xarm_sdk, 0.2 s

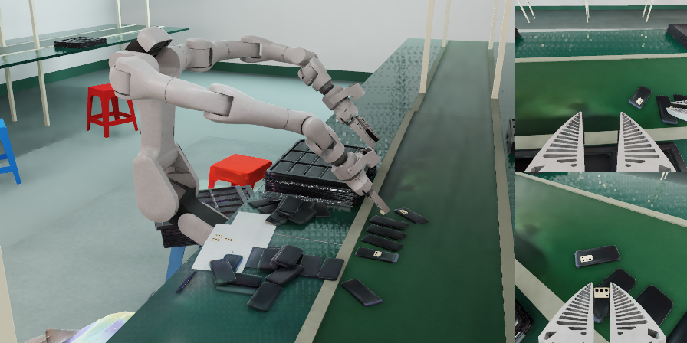R 758 83 48, 54 38 -75, 57 -82 0, 26. L 675 336 194, 71 -4 -70, -6 -100 0, 60. Camera 953 -1671 799, -32 88 -34, 94 34 0
right.set_servo_cartesian([757.7, 82.9, 47.8, -179.6, -41.5, 34.8])
right.set_gripper_position(183)
left.set_servo_cartesian([674.6, 336.3, 193.5, -179.7, -45.3, -3.6])
left.set_gripper_position(425)

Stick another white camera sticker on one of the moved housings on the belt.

right.set_servo_cartesian([756.8, 80.9, 44.9, -180.1, -41.0, 35.2])
right.set_gripper_position(158)
left.set_servo_cartesian([674.6, 336.4, 193.6, -179.7, -45.3, -3.6])
left.set_gripper_position(427)
